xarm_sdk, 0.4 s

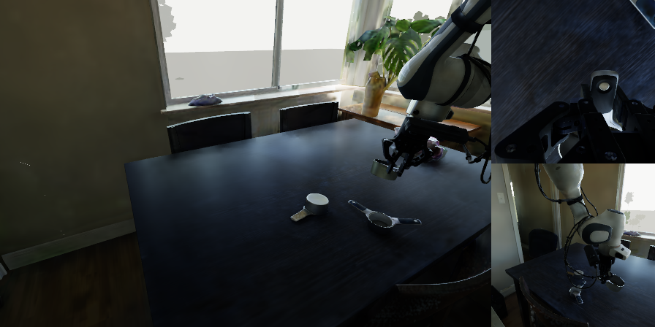R 555 -204 119, 10 13 -99, 70 69 16, 26. Camera 195 499 475, 79 -42 -46, -47 -88 0
arm.set_servo_cartesian([554.9, -203.9, 119.2, 170.7, -1.4, 134.9])
arm.set_gripper_position(246)

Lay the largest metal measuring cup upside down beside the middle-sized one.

arm.set_servo_cartesian([590.4, -182.4, 123.7, 159.8, -18.6, 127.2])
arm.set_gripper_position(2)
